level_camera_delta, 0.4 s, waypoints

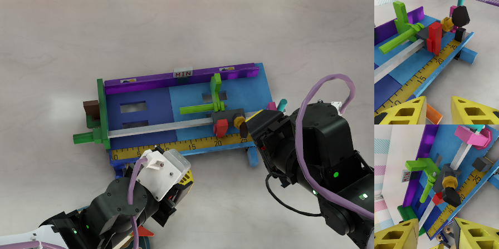R 144 693 296, -36 66 66, 47 74 -48, 30. L 17 765 254, 63 40 67, 73 0 -68, 22. Camera 859, 4 91 41, 100 -4 0

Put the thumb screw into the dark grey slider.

R494506498517467440499 L500500500500500500499
